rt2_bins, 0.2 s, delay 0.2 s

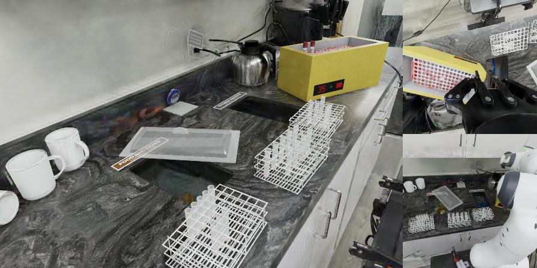R 508 -237 238, -4 1 -100, 7 100 1, 27. Camera 105 671 414, 66 -57 -49, -68 -73 -7

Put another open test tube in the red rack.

0 118 151 104 128 129 139 178
